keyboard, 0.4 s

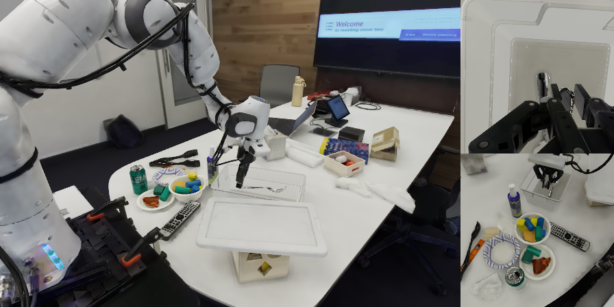R 31 544 834, -19 98 3, 26 2 97, 22. Camera 635, 0 44 90, 100 1 0

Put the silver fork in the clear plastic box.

> f22 x21
